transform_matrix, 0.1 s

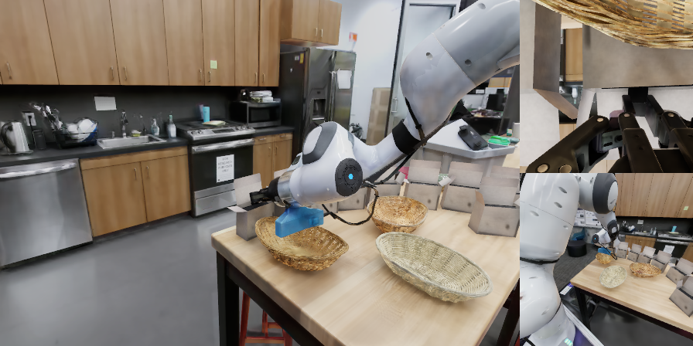R 739 163 108, 89 9 -44, -8 100 2, 18. Camera 77 516 423, 84 -45 -31, -47 -88 1
matrix: -0.438 -0.084 0.895 0.739 -0.016 0.996 0.085 0.163 -0.899 0.023 -0.438 0.108; gripper: 0.018

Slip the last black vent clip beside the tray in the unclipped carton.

matrix: -0.430 -0.086 0.899 0.735 -0.024 0.996 0.084 0.162 -0.903 0.015 -0.430 0.107; gripper: 0.000
